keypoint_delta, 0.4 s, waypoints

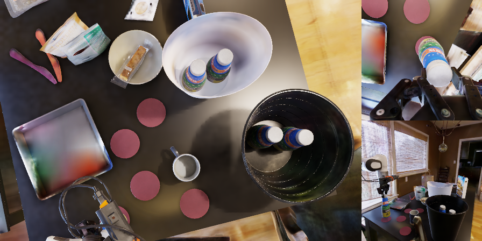R -155 917 -217, 0 100 1, 53 1 -85, 42. Camera 1153, 3 100 8, 100 -3 0

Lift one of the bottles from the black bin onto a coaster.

R493531501523500465480499532
